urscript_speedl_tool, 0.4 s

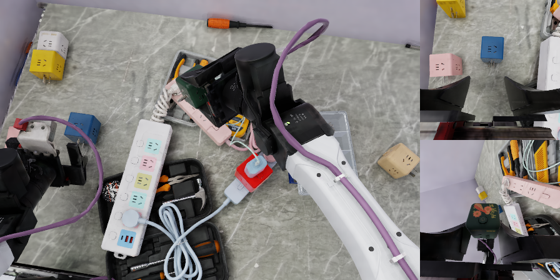R -29 565 284, -50 60 62, 34 80 -50, 58. L -332 718 190, 6 60 80, 100 1 -9, 87. Camera 787, 0 95 30, 100 0 0

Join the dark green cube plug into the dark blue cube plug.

speedl(in_tool([0.000, 0.000, 0.000, 0.00, 0.00, 0.00]), a=5) # right
rq_move(128) # right
speedl(in_tool([-0.004, 0.012, -0.007, -0.03, 0.17, 0.01]), a=5) # left
rq_move(1) # left
